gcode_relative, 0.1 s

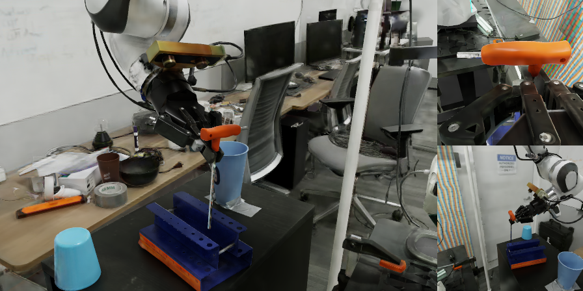R 414 79 231, -83 30 -47, 27 95 13, 11. Camera 81 565 475, 51 -78 -36, -83 -55 0

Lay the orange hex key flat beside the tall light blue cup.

G91 G1 X0.0 Y0.0 Z0.0 A0.0 B0.0 C0.0 S0.0
